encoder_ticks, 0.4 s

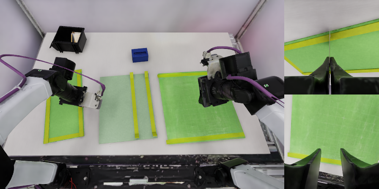R joints 15 69 63 -53 0 0, 260 -232 170, 50 14 -86, 27 -96 0, 35. L joints -8 88 60 -51 4 94, 303 289 74, 17 -10 -98, -96 21 -19, 0. Camera 3 8 709, 45 -1 -89, -1 -100 1
2215,2830,2764,1444,2048,2048,35,1959,3045,2725,1467,2088,3122,0

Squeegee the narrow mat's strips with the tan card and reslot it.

2215,2830,2764,1444,2048,2048,36,1990,3172,2837,1482,2095,3153,0
